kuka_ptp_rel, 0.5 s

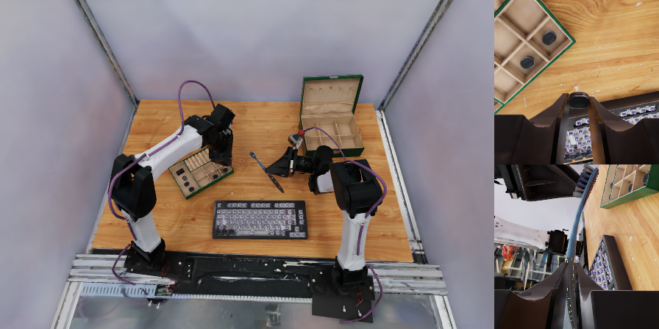R joints 14 122 51 75 -73 78, 333 -42 123, 5 100 2, 27 1 -96, 9. L joints -28 103 87 -53 0 -30, 344 110 124, 32 -17 -93, 2 -98 18, 19. Camera -146 -47 954, 50 9 -86, 13 -99 -3

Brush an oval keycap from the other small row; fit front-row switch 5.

R: GRIP(0.0)
L: PTP_REL {A1 -1.47, A2 4.55, A3 8.37, A4 -0.54, A5 7.39, A6 11.12}
L: GRIP(0.0)
